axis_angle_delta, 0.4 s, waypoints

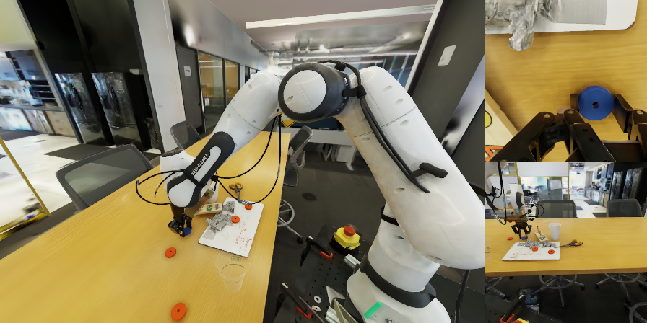R 613 222 14, 0 0 -100, -36 93 0, 37. Camera 106 448 565, 60 -68 -43, -75 -66 0

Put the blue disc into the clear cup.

position: -1.9 0.1 7.6; rotation: 0.07 -0.30 0.95 0.3; gripper: 0.0
